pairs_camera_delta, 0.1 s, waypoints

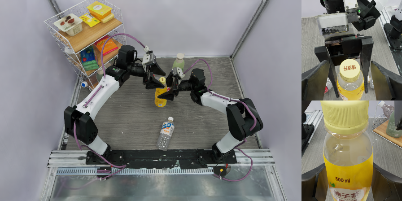R 47 -49 858, -100 7 -2, -7 -86 50, 58. L 56 -100 769, 99 15 6, -10 87 -49, 65. Camera 959, -1 -50 -87

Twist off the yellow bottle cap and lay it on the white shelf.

R: position x=+0 y=-1 z=-1 rotation rx=-0.2 ry=+0.0 rz=-0.1 grip=-39 | L: position x=+0 y=-1 z=+0 rotation rx=-0.5 ry=+0.0 rz=-0.1 grip=-7
